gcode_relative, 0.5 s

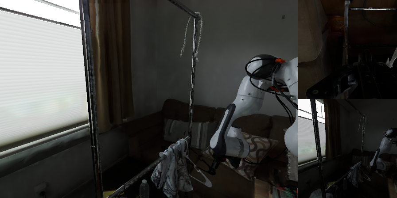R 367 -269 236, 24 -2 -97, 7 100 -1, 6. Camera 210 611 861, 58 -79 -19, -81 -59 0

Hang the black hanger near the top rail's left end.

G91 G1 X-0.8 Y0.6 Z0.1 A0.0 B0.0 C0.0 S0.1
